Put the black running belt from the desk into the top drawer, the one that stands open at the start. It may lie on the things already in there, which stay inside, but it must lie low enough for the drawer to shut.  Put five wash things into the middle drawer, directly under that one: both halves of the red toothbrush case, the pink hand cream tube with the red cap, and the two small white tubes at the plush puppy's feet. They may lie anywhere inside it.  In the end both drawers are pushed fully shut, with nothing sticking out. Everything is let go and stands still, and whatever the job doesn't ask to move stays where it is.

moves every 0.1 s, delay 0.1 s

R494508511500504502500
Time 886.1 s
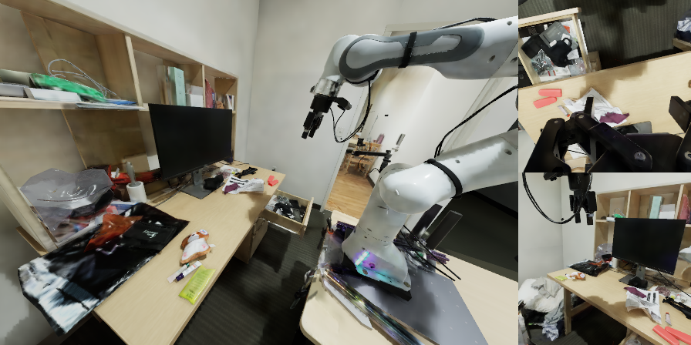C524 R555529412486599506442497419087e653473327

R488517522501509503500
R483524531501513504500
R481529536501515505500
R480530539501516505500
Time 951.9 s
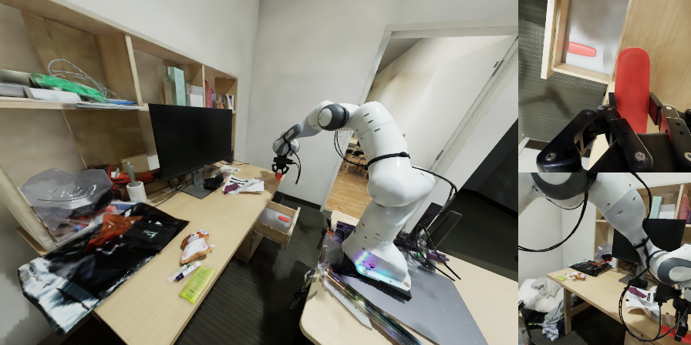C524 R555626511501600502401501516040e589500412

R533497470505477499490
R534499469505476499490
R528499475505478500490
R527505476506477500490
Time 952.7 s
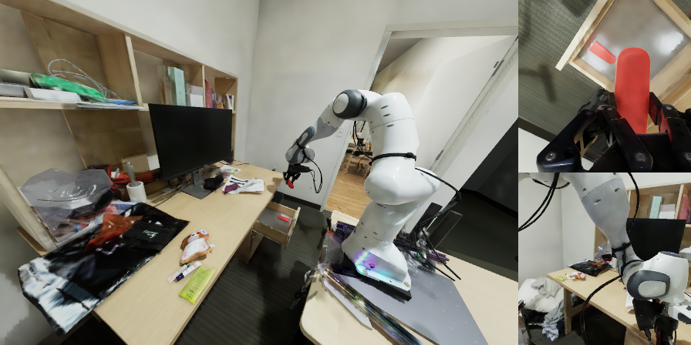C524 R574631495501600509403503476040e599489407

R503544496506472500490
R497541503505476500490
R494545508505477501490
R492548511506477501490
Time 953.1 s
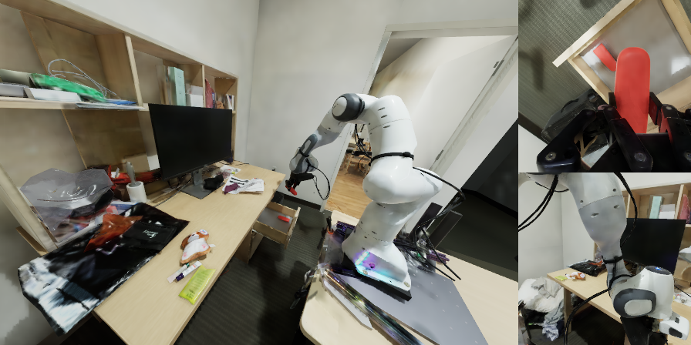C524 R578642490500599511411505454040e600492411

R492546513506478501490
R491550514506478501490
R490552515506477501490
R490549516506479502490
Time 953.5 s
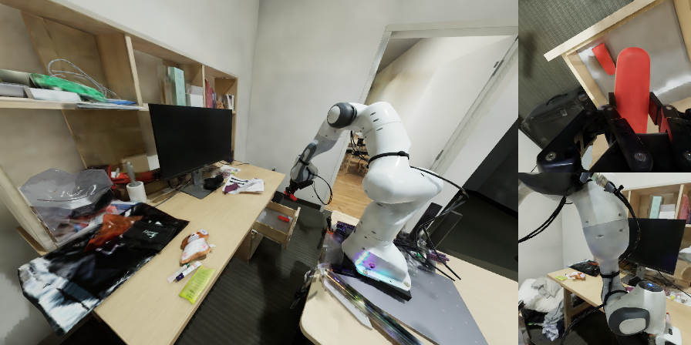C524 R579655489498599514421507439040e600500417

R490551516506478502490
R490553516506477502490
R489550516506478502490
R488552515506478502490
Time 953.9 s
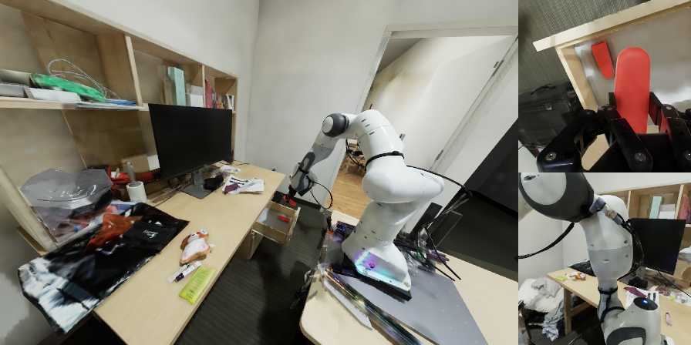C524 R579668489497599516434510426040e601511423

R487554515506478502490
R487551515506479502490
R487553515505484503490
R487554515505489503490
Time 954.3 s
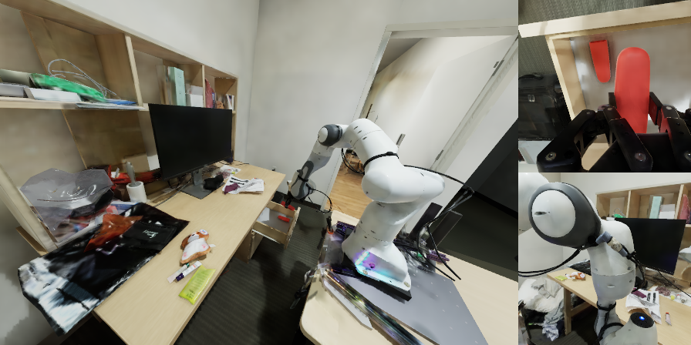C524 R578681490494598517448511416040e601523427

R487554515504493503490
R486556515504494503490
R485557515504495503490
R484556514504495503490
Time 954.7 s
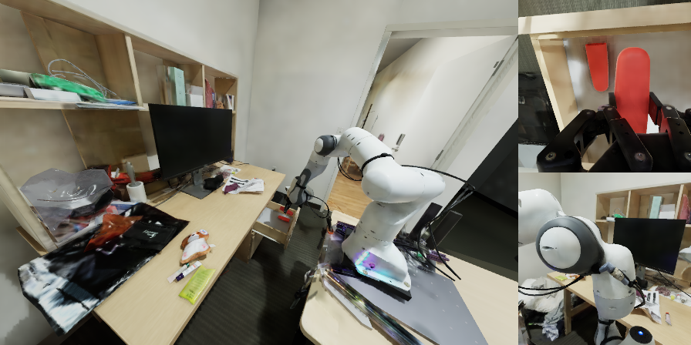C524 R578694491494598517451512414040e601536429

R483556514504495503490
R483552513504496503490
R484547512504496503490
R486541511504496503490
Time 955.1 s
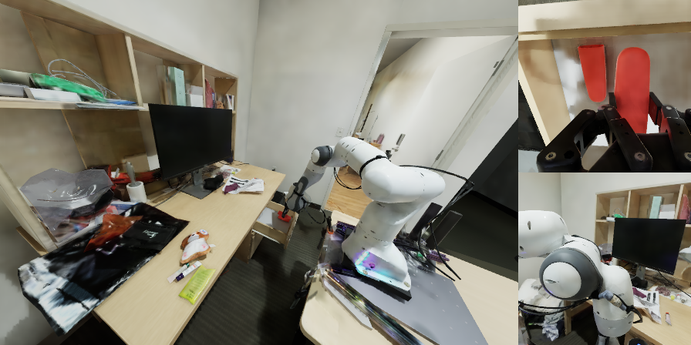C524 R576708492493598517451512413040e601550429

R488532511503496502490
R489527510503496502490
R490523509503497502490
R490521507502497502490
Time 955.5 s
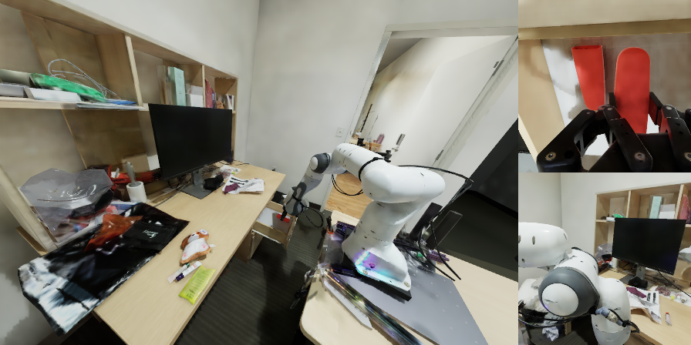C524 R575715493492598519452513413040e601559428

R491520505502497502490
R491519505502497502490
R492519504502497502490
R492519504501497502490
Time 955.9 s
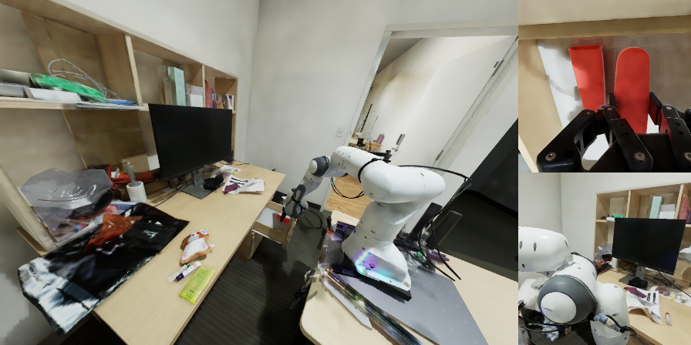C524 R575719493492598519452513413040e601563427

R492516504501497502490
R492513504501497502490
R493510504502497502490
R494509504502497502514
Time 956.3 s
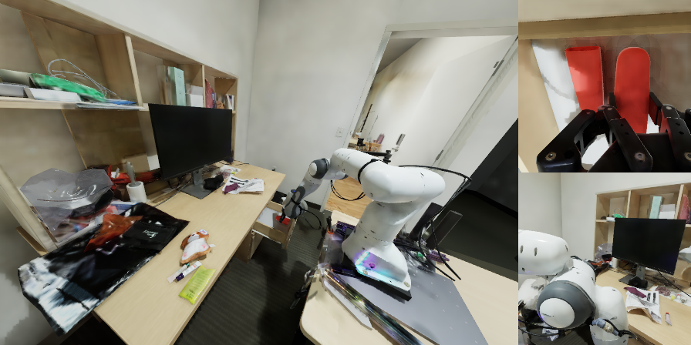C524 R575721493492598519452513413040e601566427

R494508503502497502508
R494508503502497502508
R495507502501498502500
R497505502
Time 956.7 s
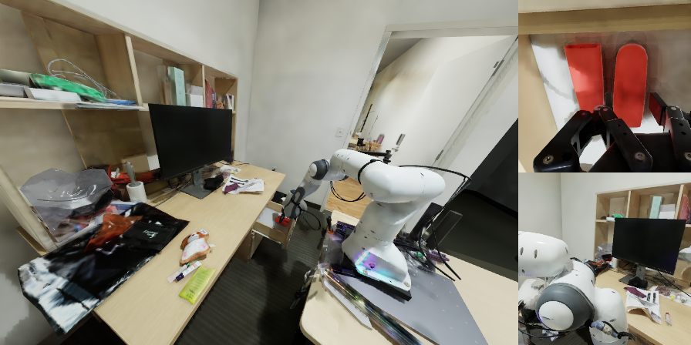C524 R574722494492598519453513413048e602568426

R498503502
hold
hold
R499498499
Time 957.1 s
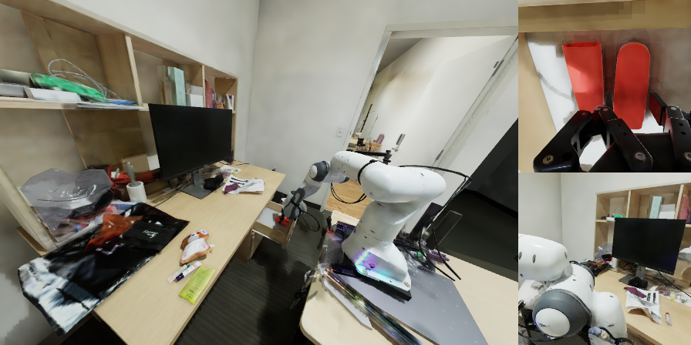C524 R573724495490598520454513412047e603570426

R499498499
R500498498
R500498499
R501498499
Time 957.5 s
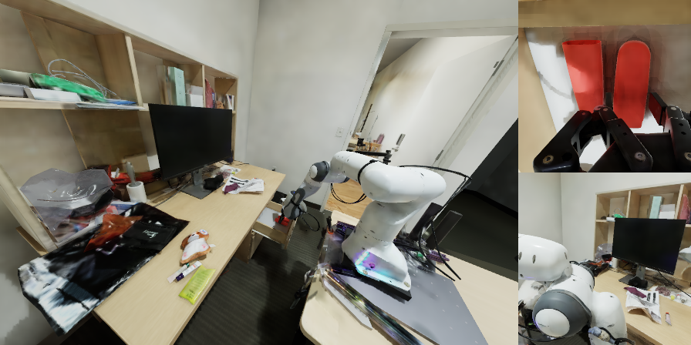C524 R573724495490597520454513412047e603570426

R501498499
R501498499
R501498499
R501499499
R501499499
R500499499
R500499499
R500499498
R500499499
R500498499
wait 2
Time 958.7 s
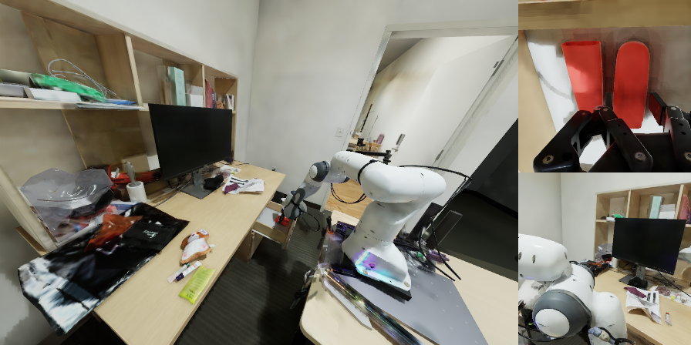C524 R573724494490598520454513412047e603570426

hold
hold
hold
R502478499499499500500
